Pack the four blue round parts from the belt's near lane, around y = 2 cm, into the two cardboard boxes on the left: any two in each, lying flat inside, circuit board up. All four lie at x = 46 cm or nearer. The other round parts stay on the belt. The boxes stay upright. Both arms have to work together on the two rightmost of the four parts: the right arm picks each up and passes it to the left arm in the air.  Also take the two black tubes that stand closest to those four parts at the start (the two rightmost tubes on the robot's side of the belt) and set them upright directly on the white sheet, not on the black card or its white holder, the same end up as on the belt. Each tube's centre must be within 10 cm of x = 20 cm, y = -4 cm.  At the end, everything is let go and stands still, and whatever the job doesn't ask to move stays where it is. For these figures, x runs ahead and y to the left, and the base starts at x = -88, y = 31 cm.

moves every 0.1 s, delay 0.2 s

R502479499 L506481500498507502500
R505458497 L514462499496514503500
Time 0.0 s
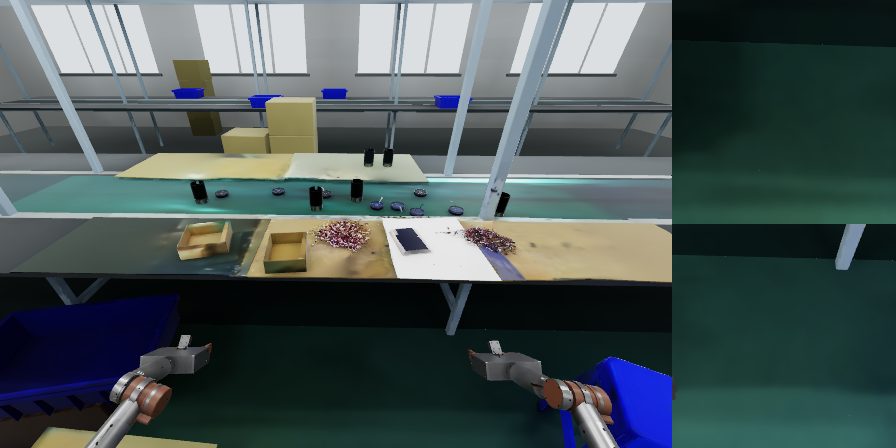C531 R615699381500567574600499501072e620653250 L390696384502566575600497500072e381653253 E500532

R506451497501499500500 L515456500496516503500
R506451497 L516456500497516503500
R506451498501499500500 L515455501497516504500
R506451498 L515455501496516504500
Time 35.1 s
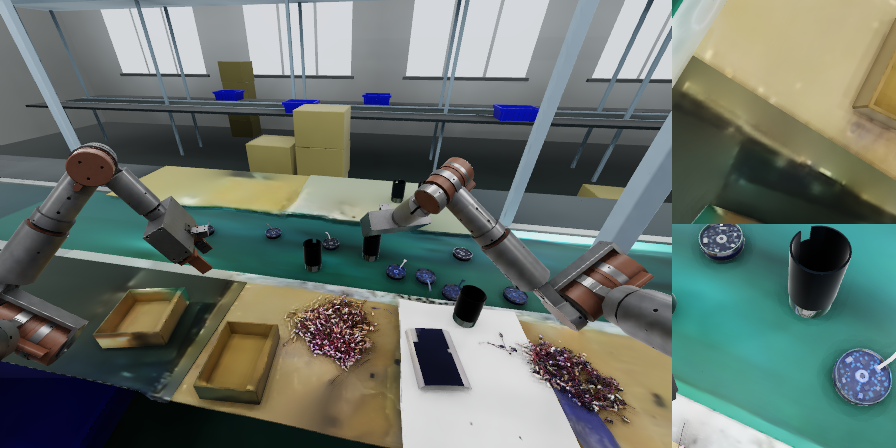C532 R524607410485568572598499521071e597597332 L416609379539591515536500407072e351596326 E500532

B506519511
B506519511
B506519511
B506518510
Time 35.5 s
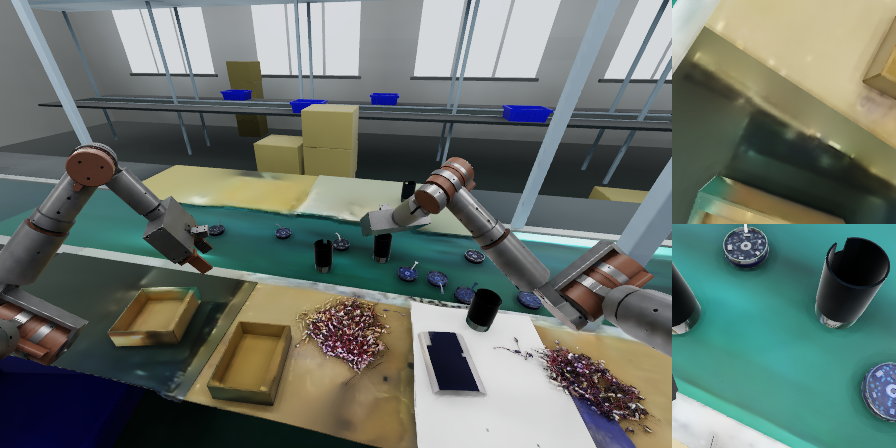C532 R527606413485568572598499521071e600595335 L418608383539591515536500407072e354594330 E500532

B506518510
B506518511
B506518511
B506518511
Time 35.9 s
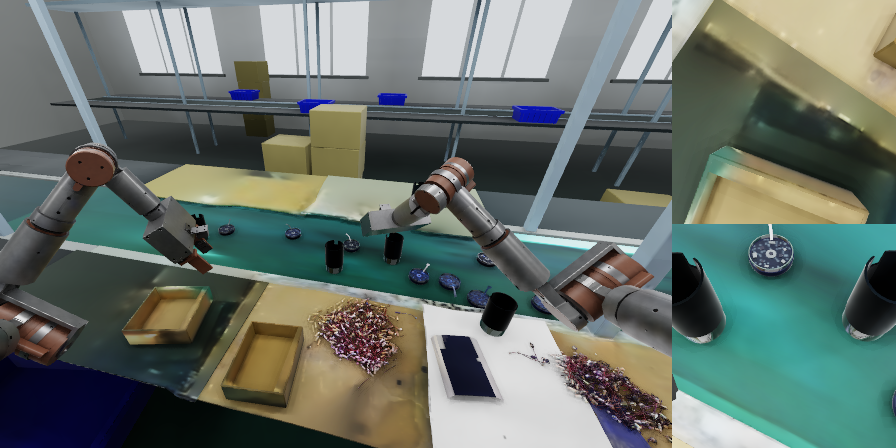C532 R528604411485568572598499521071e601594333 L419606381539591515536500407072e355593327 E500532

B506518511
B506519510
B505519510
B505519511
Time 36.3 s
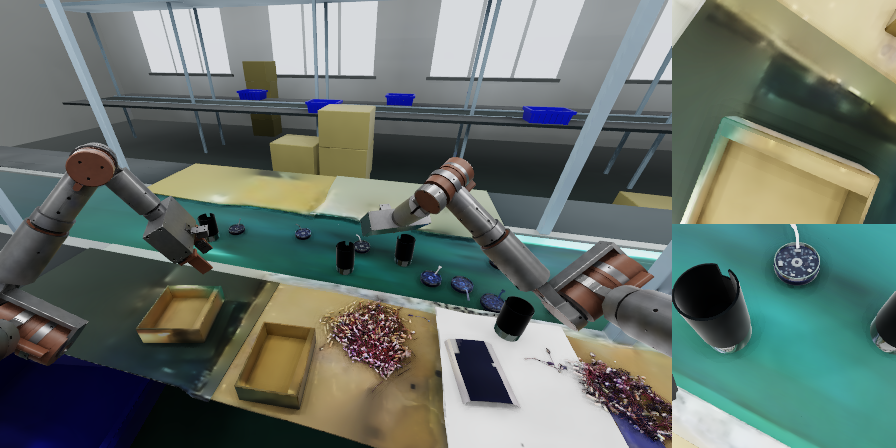C532 R529604413485568572598499522071e603594336 L421606383539591515536500407072e357593329 E500532

B506519511
B506518511
B506518511
B506518511
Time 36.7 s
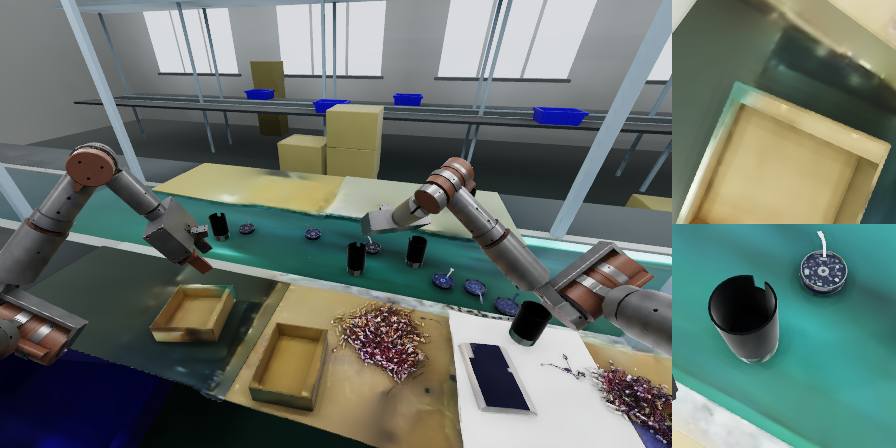C532 R530610407484568572598499522071e604599329 L422612375539591515537500407072e358598321 E500532

B504513508
B503509505
B502505503
hold
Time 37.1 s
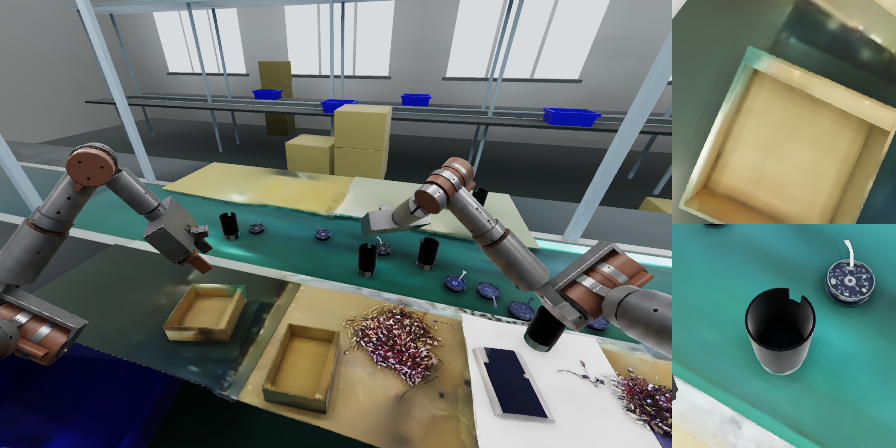C532 R525608408485568572598499521071e598597330 L416610378539591515536500407072e352596324 E500532

hold
hold
hold
R506504505499501499500e502499501
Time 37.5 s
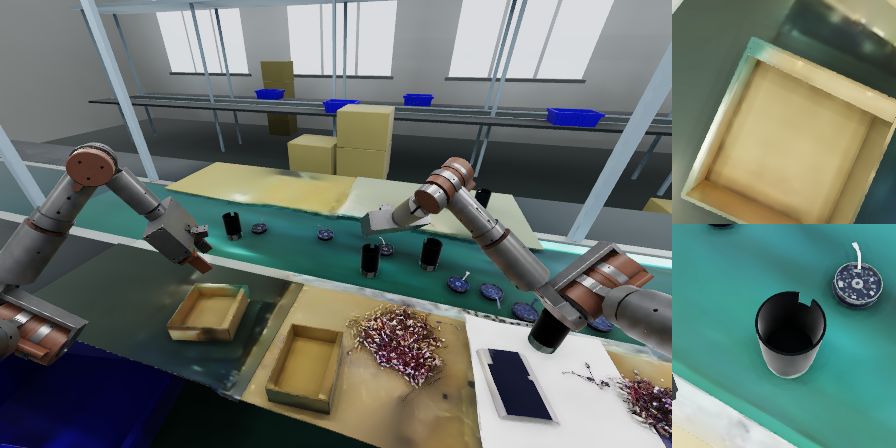C532 R525608408485568572598499521071e598597330 L416610378539591515536500407072e352596325 E500532

R522513517496502497500e509495502
R542523530492503495500e518490504
R561529539489505495500e524486504
R574530541489506496500e527484504
R579529537489507498500e528484503
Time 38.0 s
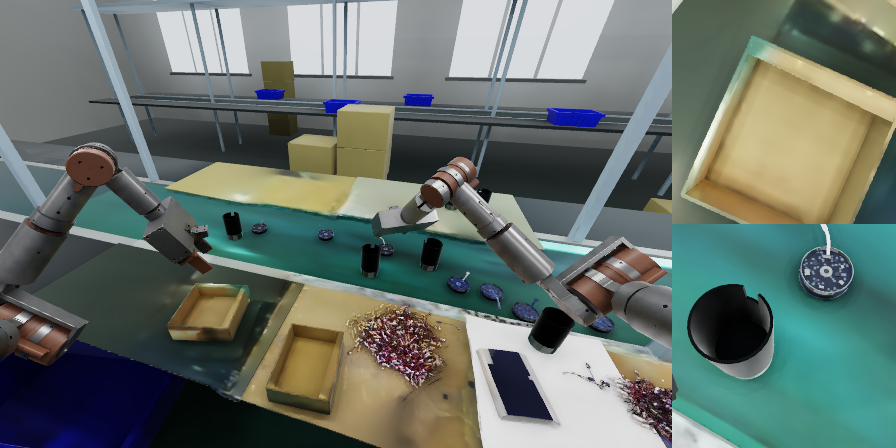C532 R538616417491575566598495519071e603594331 L416610378539591515536500407072e352596325 E500532

R576525529490508499500e525485502
R562517520493507500500e520488501
R538509511496504501500e513493500
R515503504e506497500
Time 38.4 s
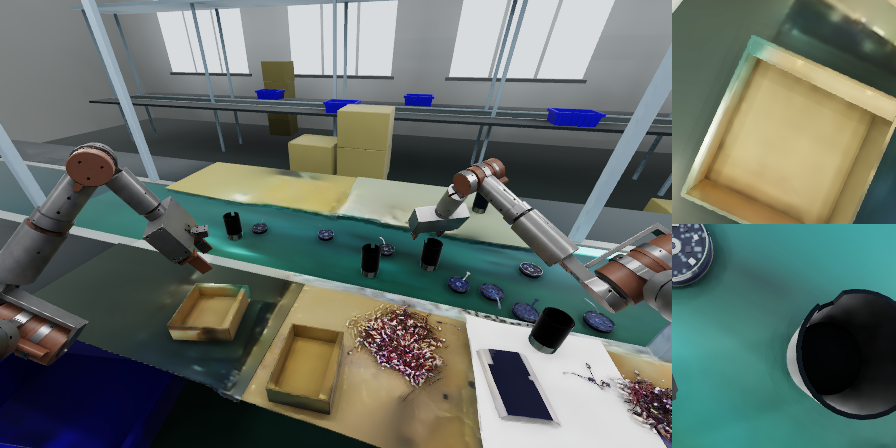C532 R570628431499584554599495510071e613588332 L416610378539591515536500407072e352596325 E500532

R503500501
hold
hold
hold
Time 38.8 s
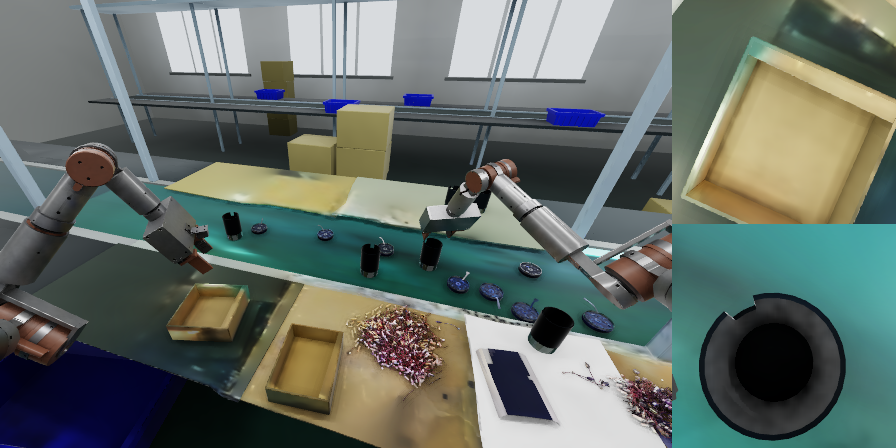C532 R577629433500586551600496507071e616587332 L416610378539591515536500407072e352596325 E500532

R499505498502498501500
R498511497504497502500
R501513496503498502500
R501512499500500500500
R500512503497502498500
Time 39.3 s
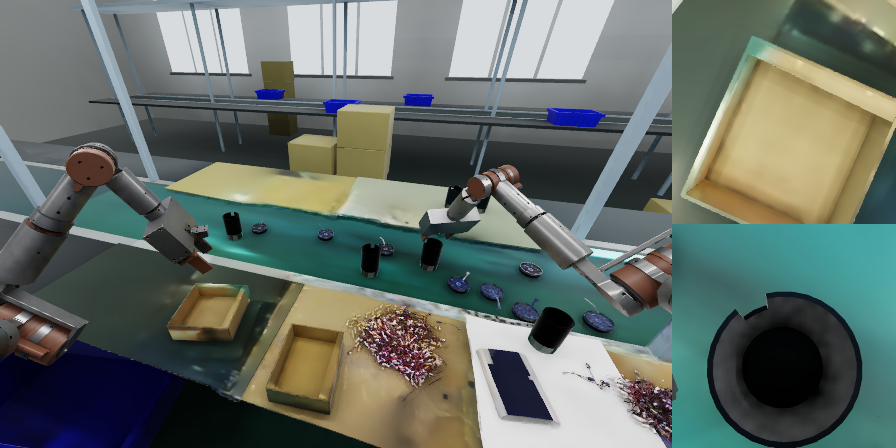C532 R576631433497584555599497510071e619589331 L416610378539591515536500407072e352596325 E500532

R499511503498501498500
R498509503
R499510503
R500510502
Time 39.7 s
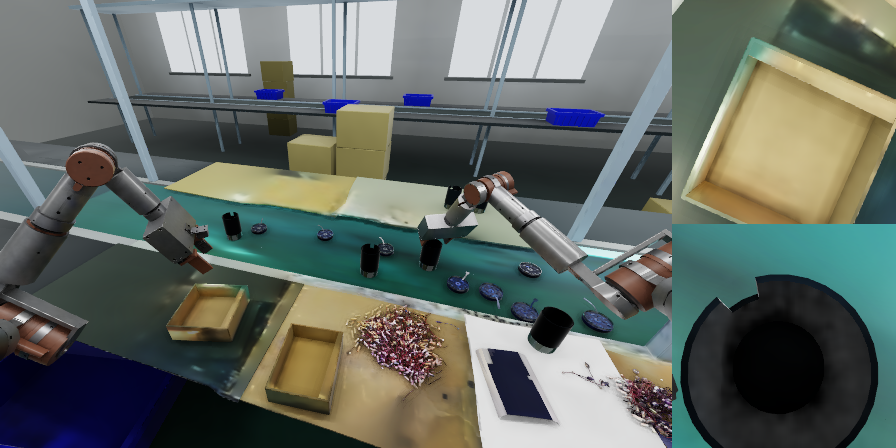C532 R576636434498584554600496509071e617591331 L416610378539591515536500407072e352596325 E500532

R500510502501500501500
R500510502
R500508500
R500505500
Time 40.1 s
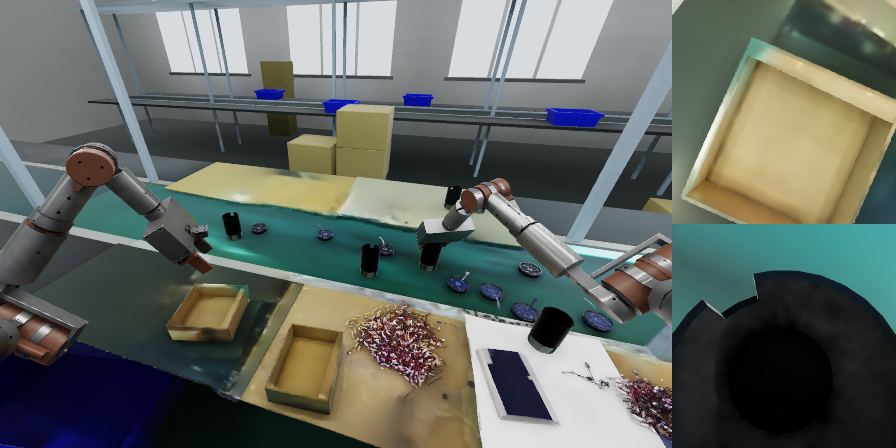C532 R575640435498584554599496509071e617593330 L416610378539591515536500407072e352596325 E500532

R500502500500500501495
R500501499500500501495
R500500500500500500493
R500500500500500500493
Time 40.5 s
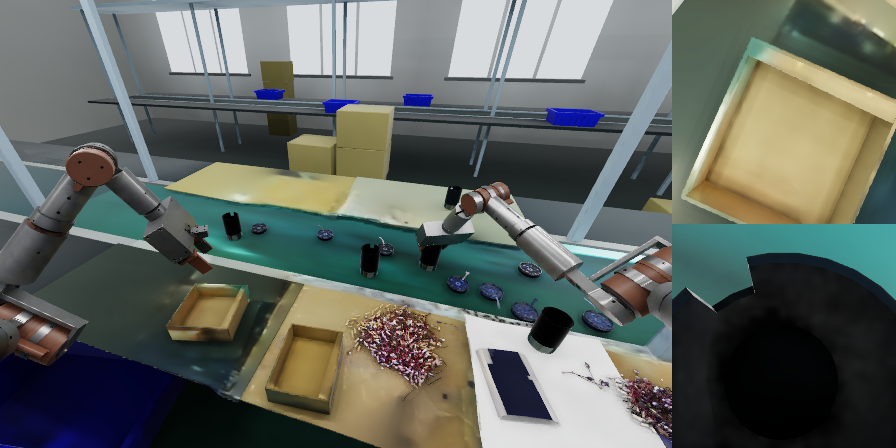C532 R576642435498584554600497509068e617594330 L416610378539591515536500407072e352596325 E500532

R500500500500500500493
R500500500500500500493
R499500500500500500495
R500500500500500500495
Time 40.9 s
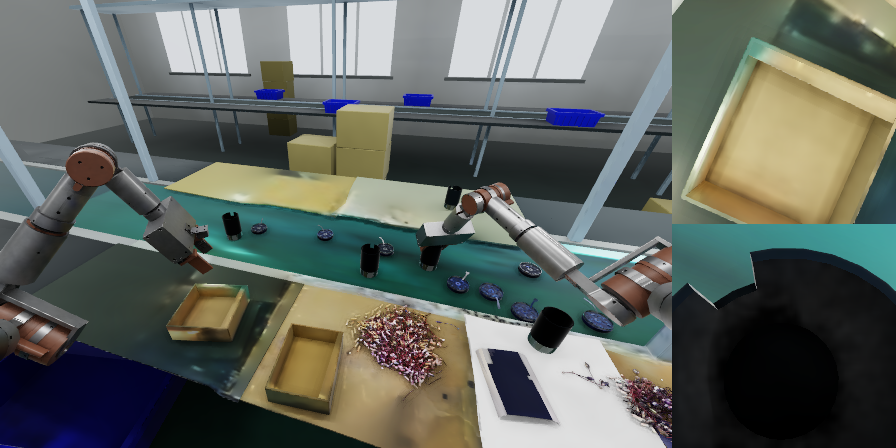C532 R576643435497584554600497509062e617594330 L416610378539591515536500407072e352596325 E500532

R500484500500500500507
R500469500
R500464501
R500464501
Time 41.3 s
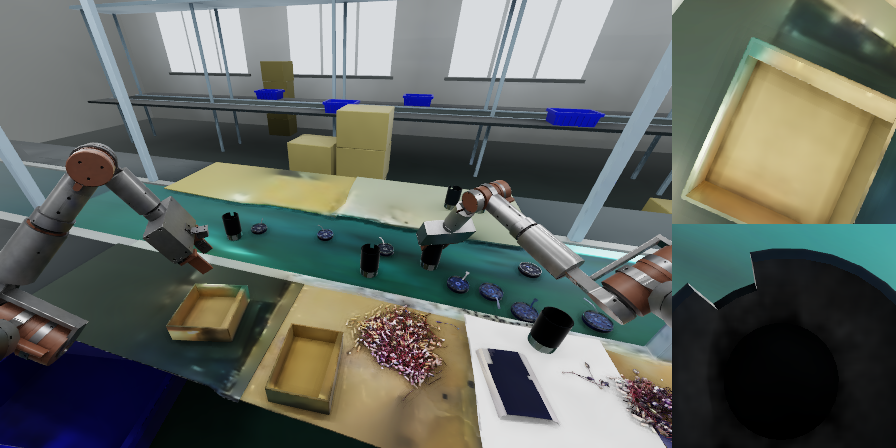C532 R576639434498584554600497509062e617592330 L416610378539591515536500407072e352596325 E500532

R499479501
R499494501
hold
hold
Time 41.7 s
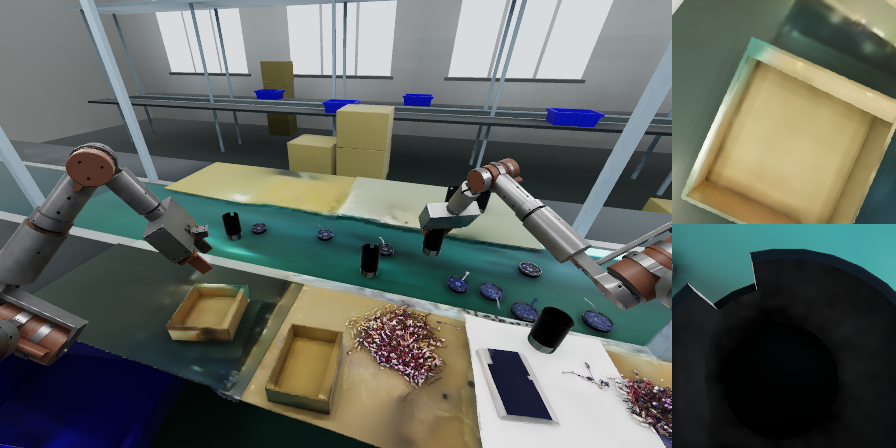C532 R575627435497584555600497509062e617586332 L416610378539591515536500407072e352596325 E500532

R502499500501499500500e505500499
R510496499502496500500e517501496
R520493496504493500500e533502492
R528491491506490500500e548503485
R533492481506487498500e558501479
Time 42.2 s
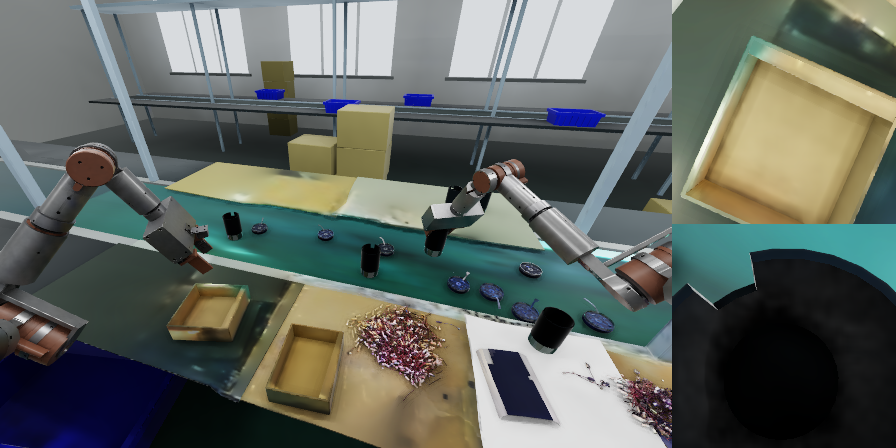C532 R578626434494583556599497514062e623587330 L416610378539591515536500407072e352596325 E500532

R534495469505485498500e565497471
R532500455503483497500e568492463
R529506442501482497500e567487456
R524511430499482497500e563483451
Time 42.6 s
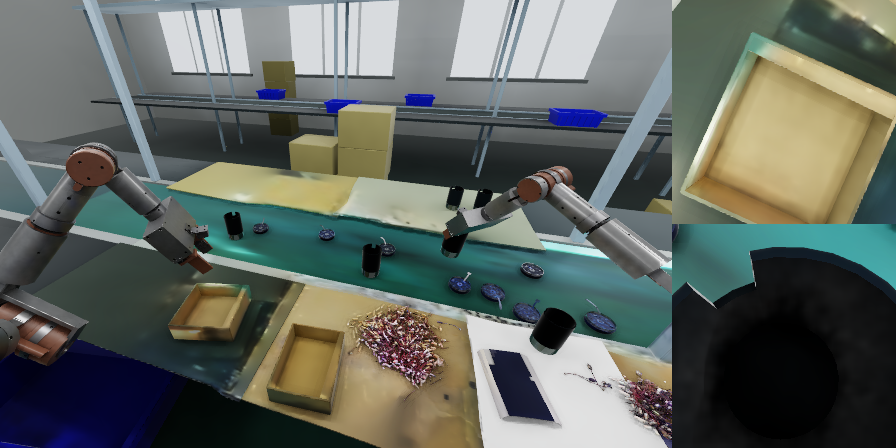C532 R590623423482578560593494535062e647586319 L417610378539591515536500407072e352596325 E500532

R520516421496483497500e556479448
R515516418494484499500e547475449
R512514421493487500500e537475453
R509512430493490499500e527477460
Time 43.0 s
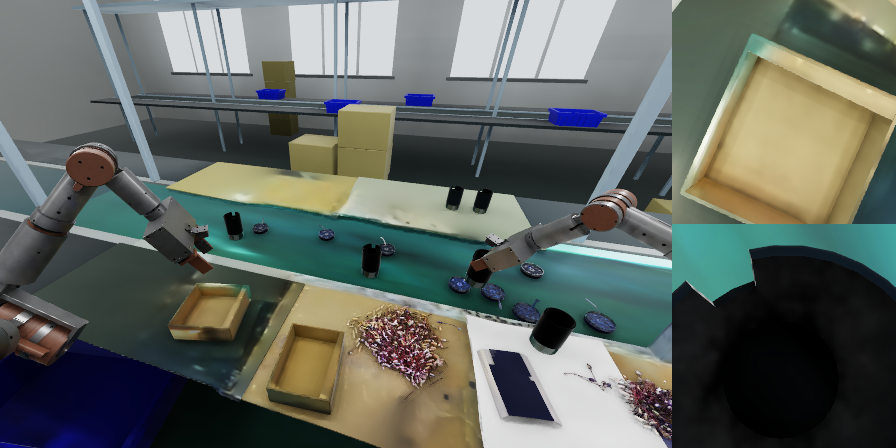C532 R597627392468580551579493561062e672579299 L417610378539591515535500407072e352596325 E500532

R506509446494493500500e518481470
R504504469496496500500e510489482
R503502489e503496494
hold
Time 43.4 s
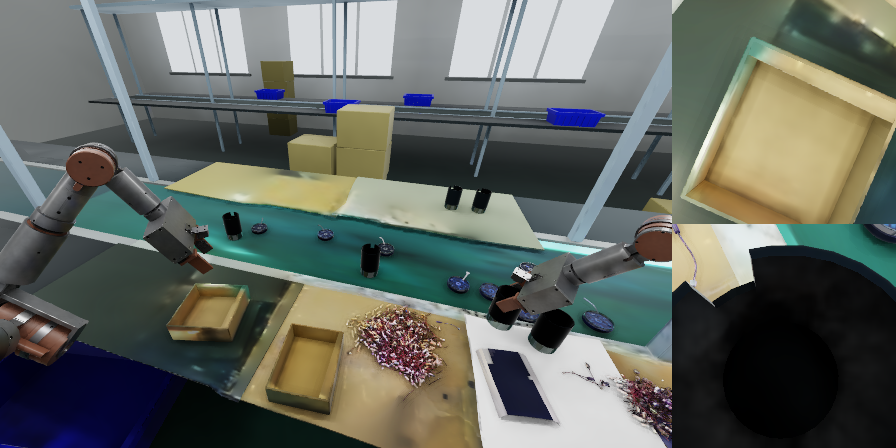C532 R600632364462584538570499572062e683570284 L417610378539591515535500406072e352596325 E500532

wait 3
R500506500500500500509
R500511500
R500511499
R500509499
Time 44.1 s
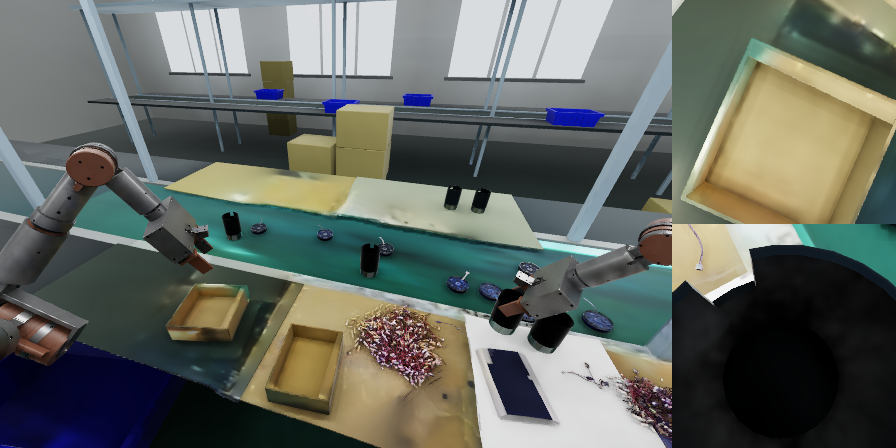C532 R600633363461584537569500572062e684570283 L417610378539591515535500407072e352596325 E500532

R500508500
R500508500
R500504500500500500514
R500501500500500500509
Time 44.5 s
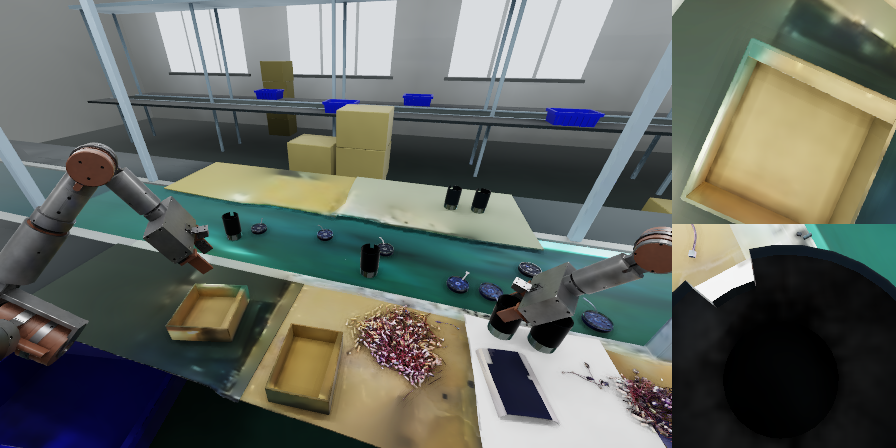C532 R600637363461584537569500572062e684570283 L417610378539591515535500407072e352596325 E500532

hold
hold
hold
hold
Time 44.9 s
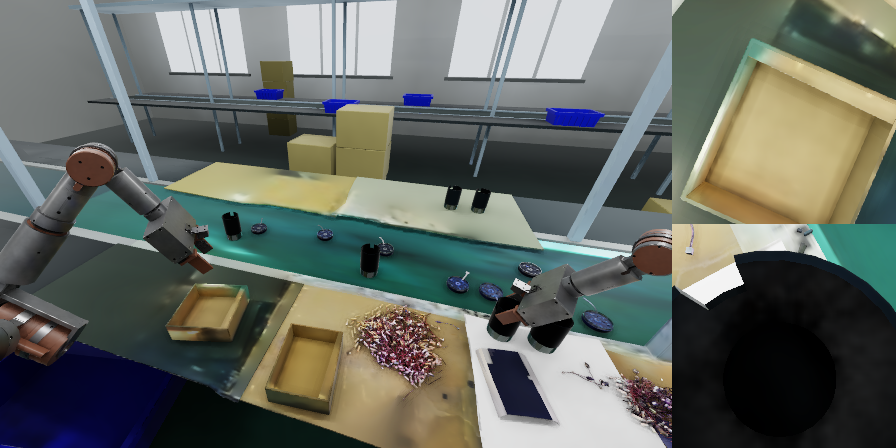C532 R600638363461584537569500572071e684571283 L417610378539591515535500407072e352596325 E500532

R499491499
R500482499499500499500
R500478501
R499478502
R503464502
R507449502
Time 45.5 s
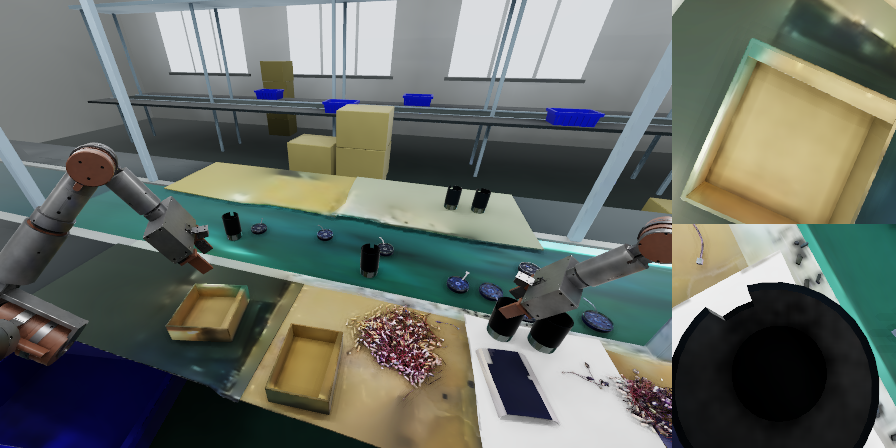C532 R600631363462585536569500573071e684569283 L417610378539591515535500407072e352596325 E500532

R514446505
R520448505
R512470503
R502492502
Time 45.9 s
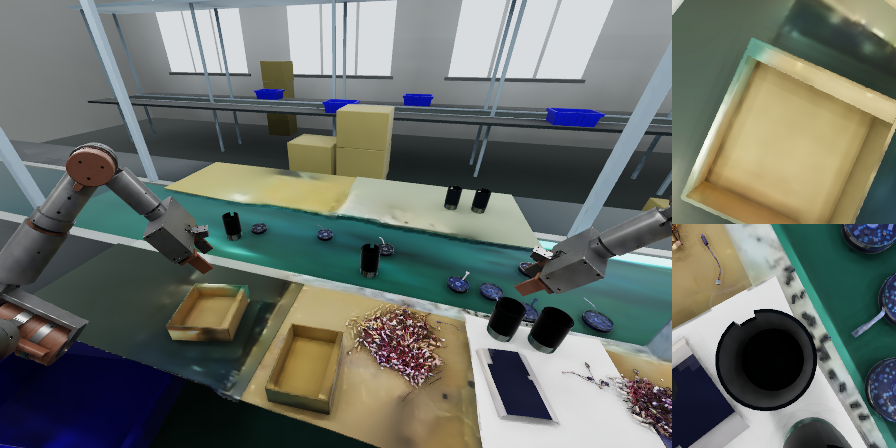C532 R604612363462585536569500573071e684566283 L417610378539591515535500407072e352596325 E500532

hold
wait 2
R502501502499501500500e499501502
R505505505499504499500e498503504
R509510510499508497500e497506506
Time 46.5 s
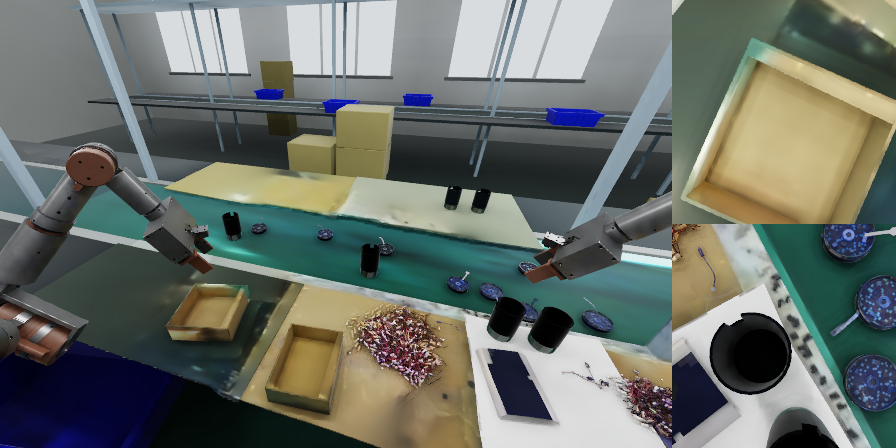C532 R607607364462585537569500572071e684564283 L417610378539591515535500407072e352596325 E500532

R514515514498511496500e496509509
R517519517498515496500e495513511
R522522520498519496500e494516511
R526524521498522496500e493520512
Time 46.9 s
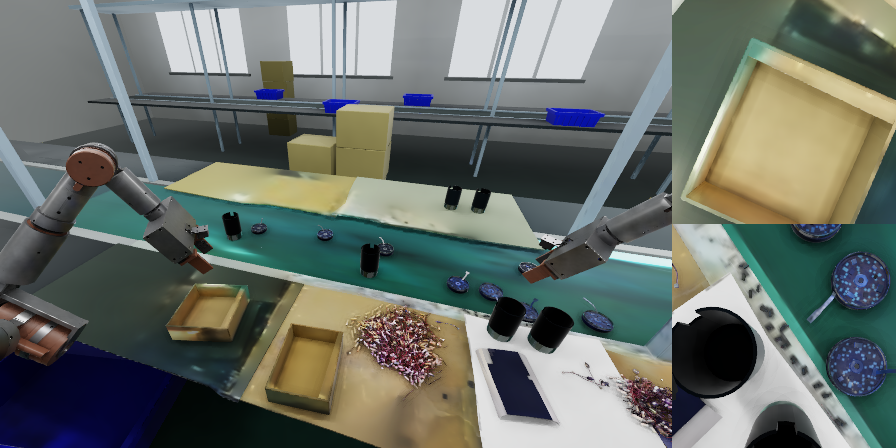C532 R612612369472587540579498561071e683568286 L417610378539591515535500407072e352596325 E500532

R530526521499525496500e492523511
R534528520500527497500e492526509
R538528518501530497500e492529507
R542528514502532498500e491531504
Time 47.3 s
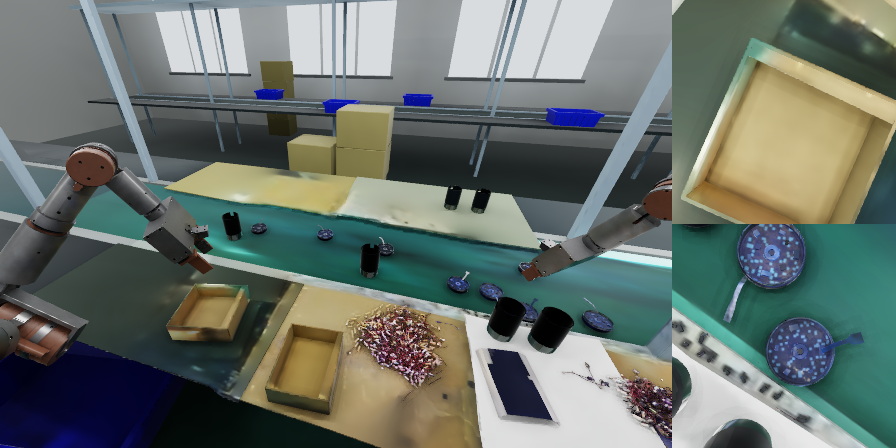C532 R625622379493589545596493528071e679576291 L417610378539591515535500407072e352596325 E500532

R544528510504532498500e492532501
R547529503504533498500e492532498
R547526497505533499500e493531496
R547524492506532499500e493529493
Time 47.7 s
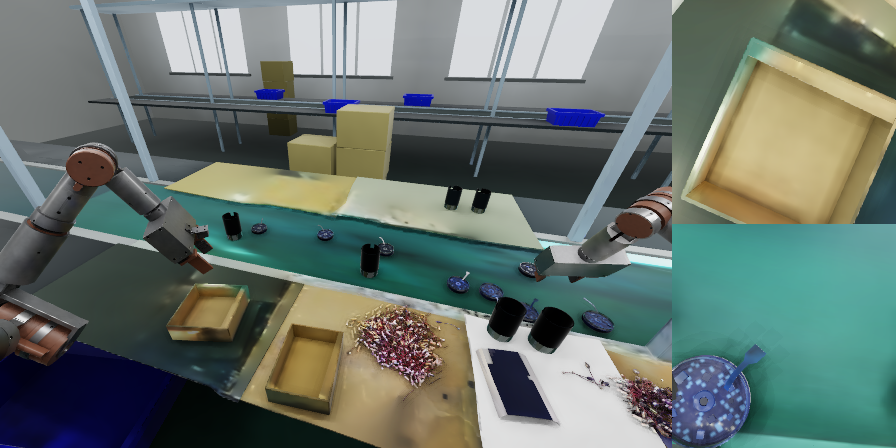C532 R644633385520586546597489478071e676589292 L417610378539591515535500407072e352596325 E500532

R546523488505530498500e494527492
R543520485505527498500e494523492
R536517483505523498500e496520490
R530514483504519498500e496516492
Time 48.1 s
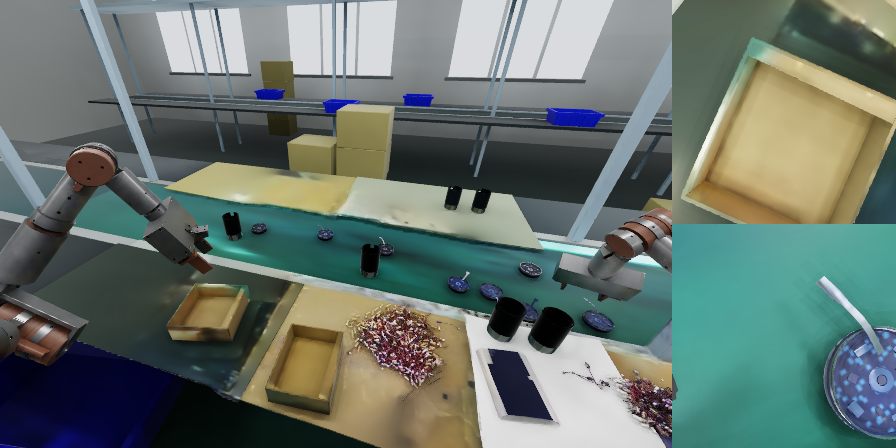C532 R665642382543581539574492434071e673601290 L417610378539591515535500407072e352596325 E500532

R521509487503514498500e497512494
R512505492502508499500e498506497
R504502497e500502498
hold
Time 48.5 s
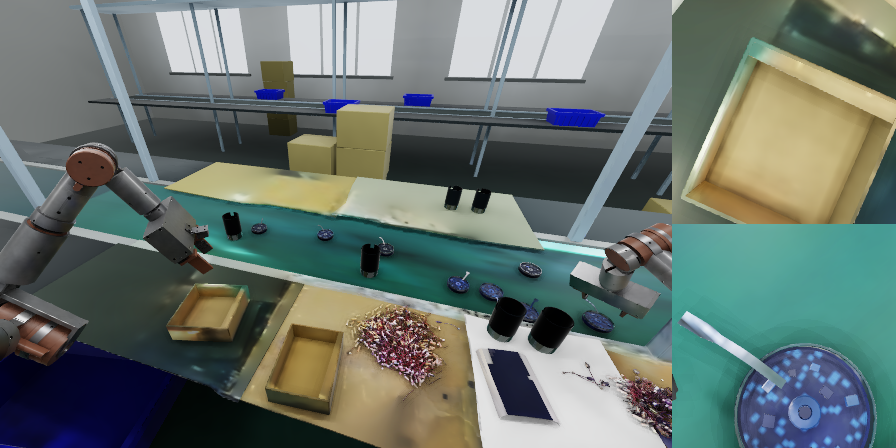C532 R677647376555578531555495416071e672608287 L417610378539591515535500407072e352596325 E500532

hold
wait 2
R501506500
R503511500500499500500
R503510499
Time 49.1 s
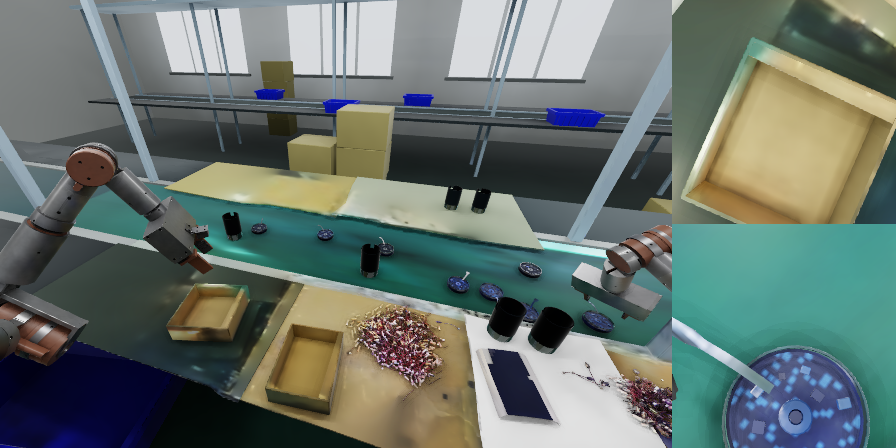C532 R678648376555578530553495416071e672608286 L417610378539591515535500407072e352596325 E500532

R502511498
R502513499500499500500
R502509499
R500509498500499501500
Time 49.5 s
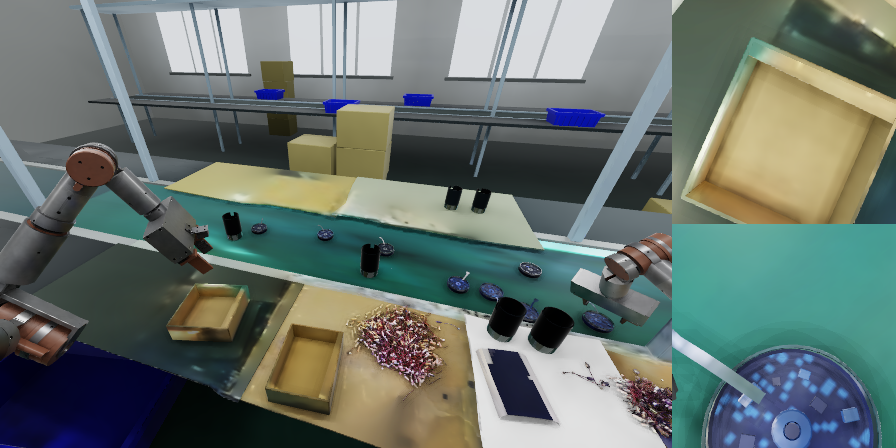C532 R679653375555578531554495416071e672610284 L417610378539591515535500407072e352596325 E500532

R498511498
R495509495500499501500
R492506494
R495504495501499500500
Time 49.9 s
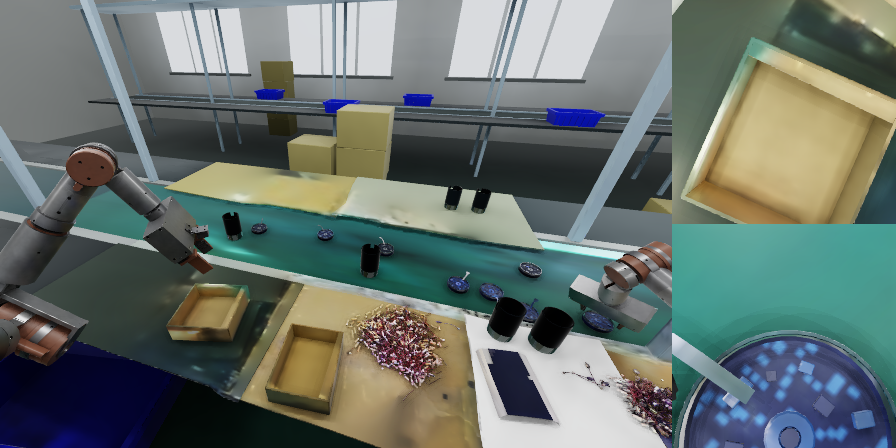C532 R678657375553578532556496417071e672611282 L417610378539591515535500407072e352596325 E500532

R497502497
R499501498500500500495
R500499500500500500495
R500500500500500500493
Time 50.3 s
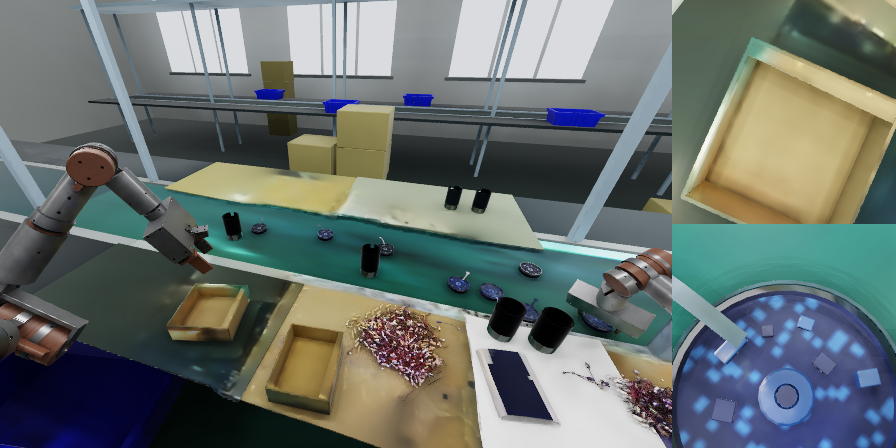C532 R676659373553578533557497418070e673612280 L417610378539591515535500407072e352596325 E500532

R500500500500500500493
R500499500500500500493
R500500500500500500495
R500500500500500500495
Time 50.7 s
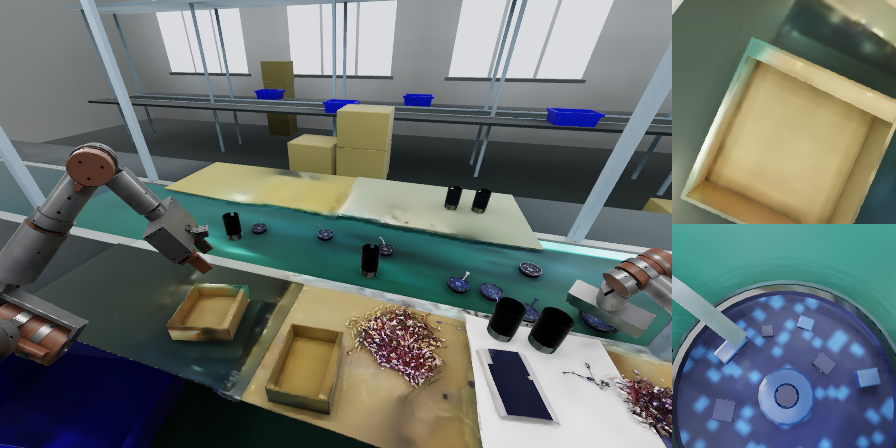C532 R676659373553578533557497418066e673612280 L417610378539591515535500407072e352596325 E500532

R500487503500500500507
R501475506
R502470508
R502470508
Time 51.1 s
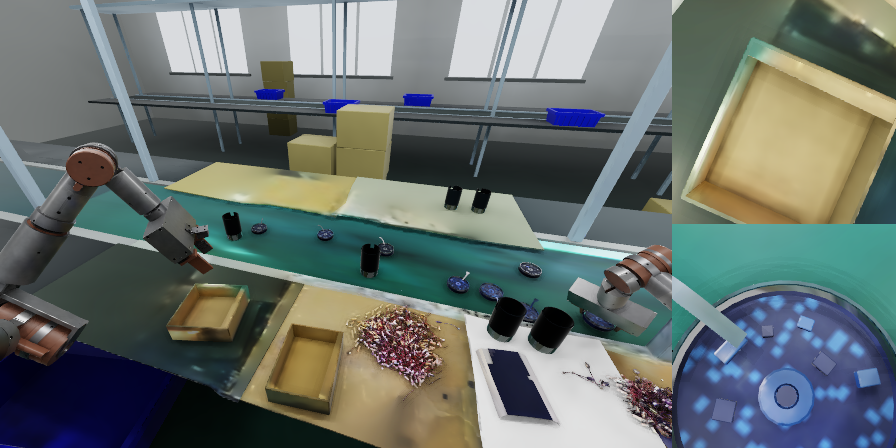C532 R676656373553578533556497417066e673611281 L417610378539591515535500407072e352596325 E500532

R501482505
R500494502
hold
hold
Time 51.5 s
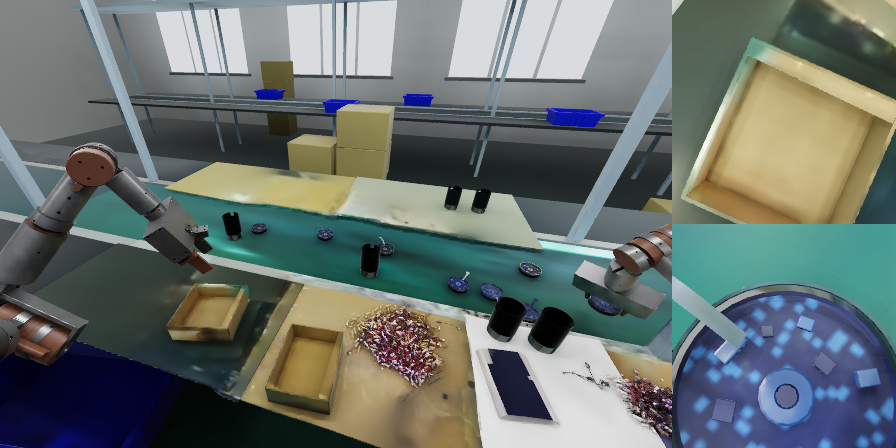C532 R677646376553578534556498417066e673607285 L417610378539591515535500407072e352596325 E500532

hold
R484498506499494502500e497501504
R443492519499481508500e490504512
R397478530501466513500e482505522
R369461528504455513500e476504529
R365448517507454511500e474501532
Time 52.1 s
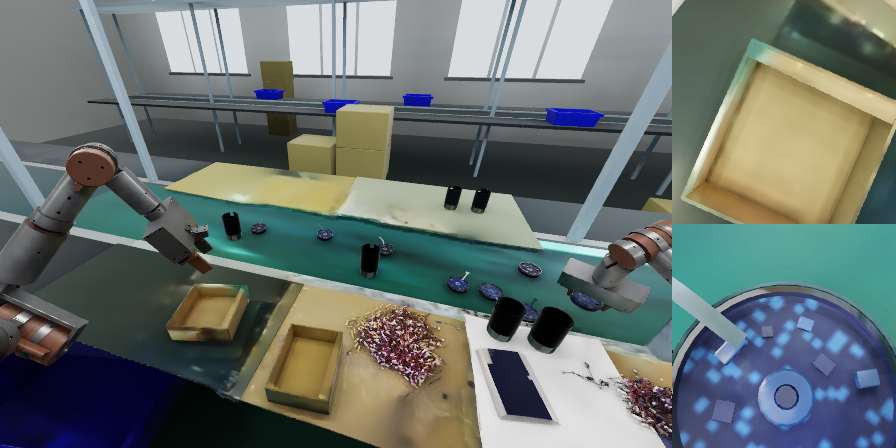C532 R659644381538583542573501432066e671608289 L417610378539591515535500407072e352596325 E500532

R384448505508460508500e476498529
R429463499507474504500e485497519
R474484499503491501500e494498507
R497496500
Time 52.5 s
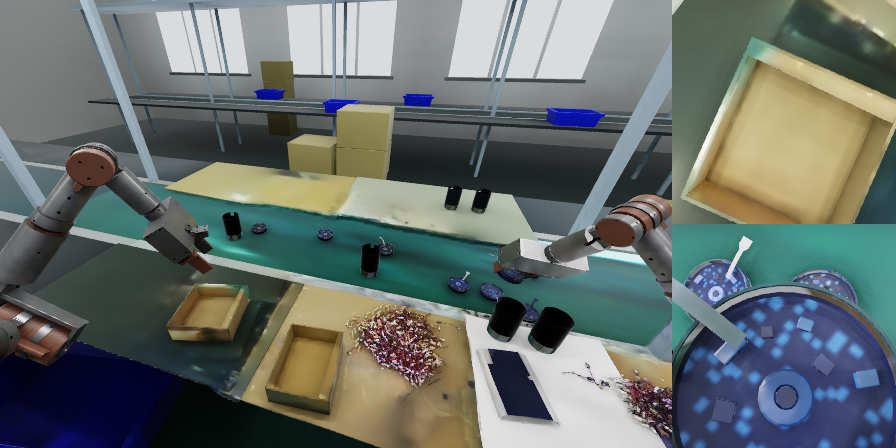C532 R607625386493580559598517489066e661608300 L416610378539591515536500407072e352596325 E500532

hold
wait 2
R490501504500497502500e495502503
R462506512500490505500e481508511
R427509520500482508500e462513522
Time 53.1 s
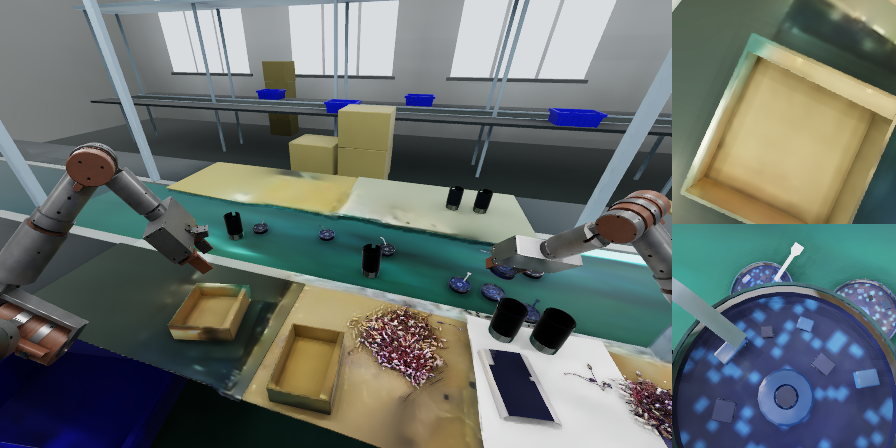C532 R603623386489579560598518495066e658609302 L417610378539591515535500406072e352596325 E500532

R395506523500475511500e446512531
R375500519502472510500e435507534
R370494511505472508500e432500533
R379489501507474506500e437494527
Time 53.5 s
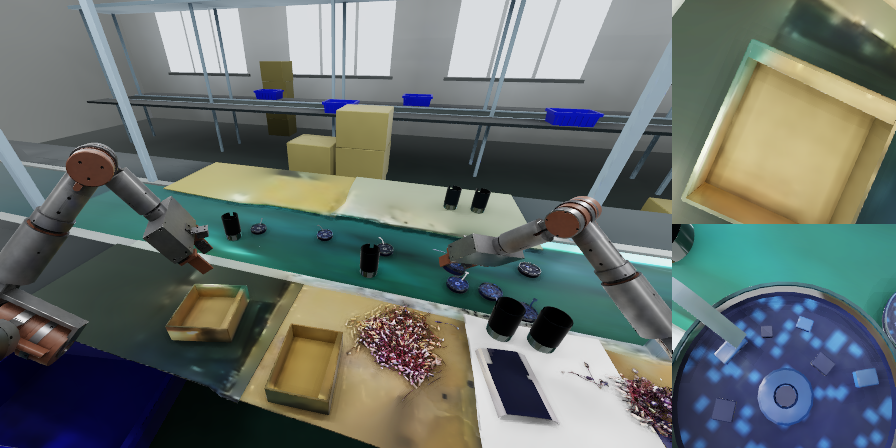C532 R568626395462576553593529524066e642613311 L417610378539591515536500407072e352596325 E500532

R403488495507479504500e448491520
R441491495504487502500e468493511
R477496497501496501500e487496505
R496499499
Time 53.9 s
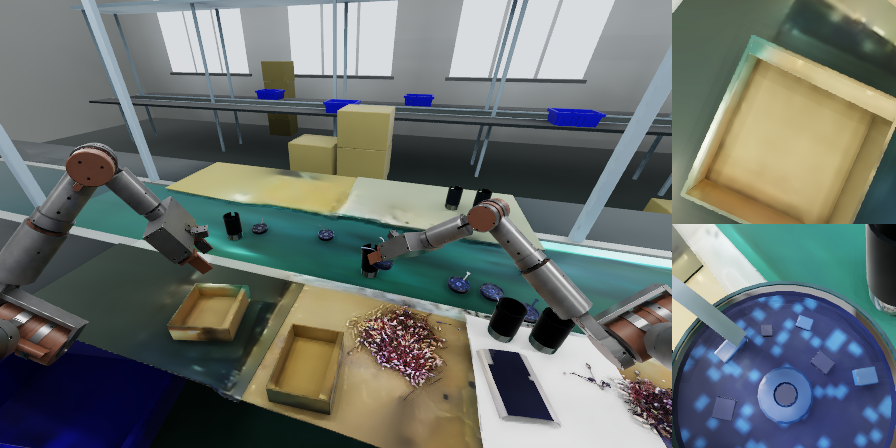C532 R522623396440568542576532557066e619611322 L416610378539591515536500407072e352596325 E500532

hold
hold
hold
hold
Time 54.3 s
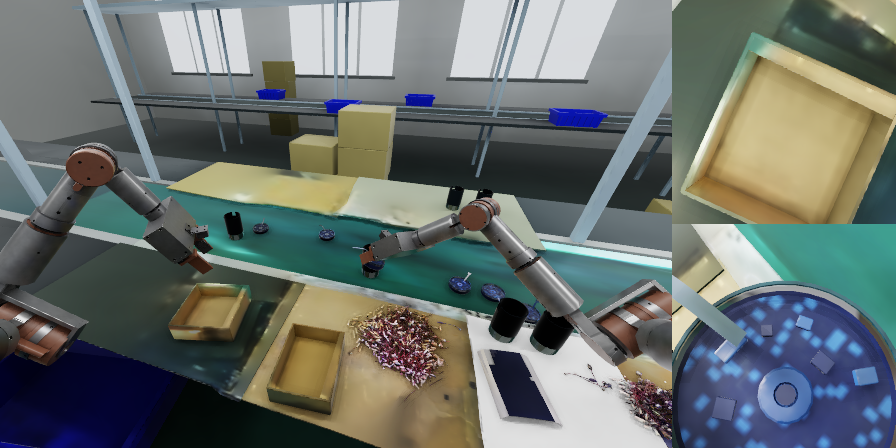C532 R519622395439567541574532559066e616611322 L417610378539591515536500407072e353597325 E500532

L507502502501500499500e503504500
L526508508502501494500e513513500
L551515514504501489500e526524500
L571520518505501485500e538534497
L585522517506501481500e548540493
L593520515507500479500e555544487
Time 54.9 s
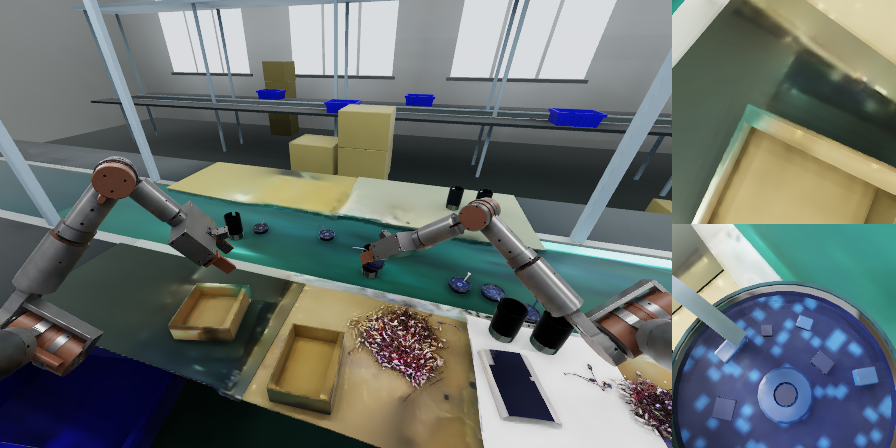C532 R519622395439567541574532558066e616611322 L433614383550584519535500406072e361604324 E500532

L595516510507499479500e559542481
L593510505507498479500e560539475
L583506500506497480500e558534471
L570500498506496482500e552528470
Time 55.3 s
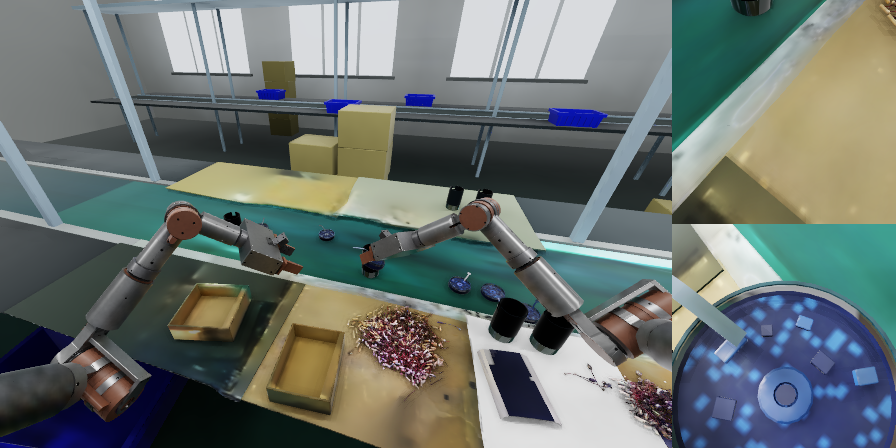C532 R519622395439567541574532558066e616611322 L473621390574561529536501407072e384622318 E500532

L557497496505496485500e544520472
L541497495503497489500e533513478
L523498496502499494500e519507486
L508499498e507502495
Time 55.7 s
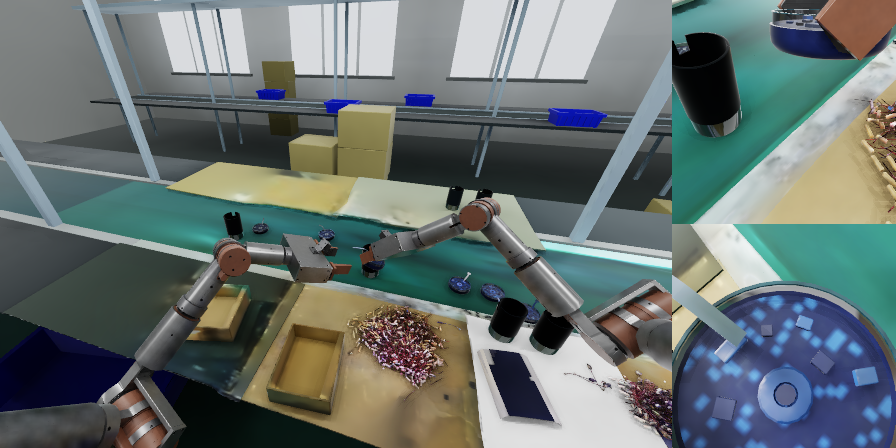C532 R519622395439567541574532558066e616611322 L501620390584538538542500409072e404633307 E500532

hold
hold
hold
hold
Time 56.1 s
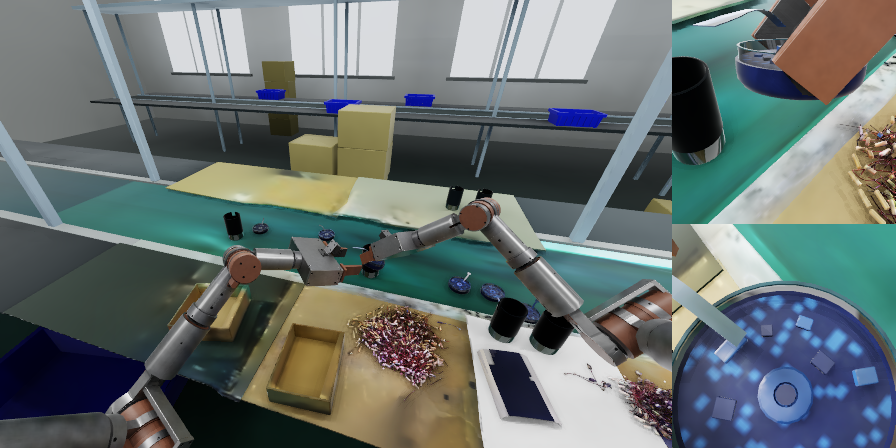C532 R519622395439567541574532558066e616611322 L506620389586534539542499409072e408634304 E500532

L506502501500501500500
L511504503500503500500
L510503503500503500500e489491514
L510502503500503500500e486489517
L510505503501505501500
L509503503501504501500
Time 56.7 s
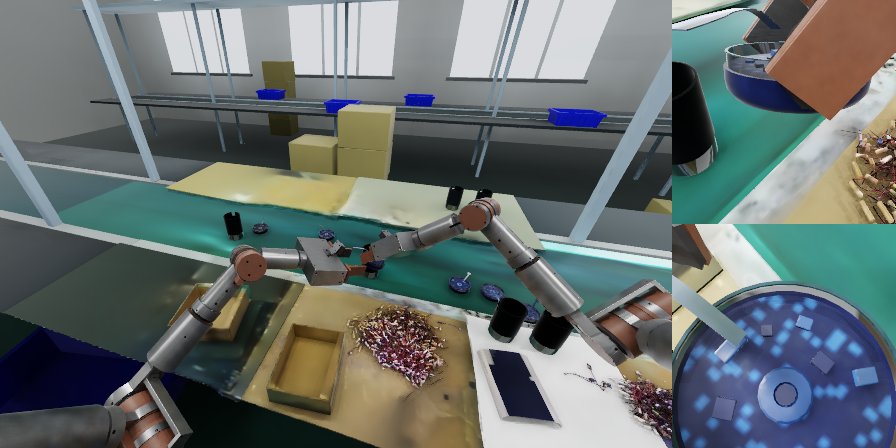C532 R519622395439567541574532559066e616611322 L510621390587534536539499408072e407632307 E500532

L510502504500503501500
L512503504500505500500e495485515
L507502503500503500500e491489513
L504502503501502501500
